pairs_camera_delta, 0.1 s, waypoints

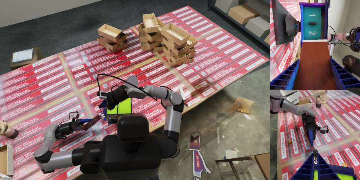R -228 109 1033, -80 44 42, -16 -82 55, 11. L -312 233 1157, 95 -30 11, -9 -57 -82, 72. Camera 1220, -3 -55 -83

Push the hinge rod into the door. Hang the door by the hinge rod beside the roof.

R: position x=+0 y=+0 z=+0 rotation rx=+0.1 ry=-0.1 rz=+0.0 grip=-11 | L: position x=+5 y=+2 z=+1 rotation rx=-0.5 ry=+0.0 rz=-0.6 grip=-40
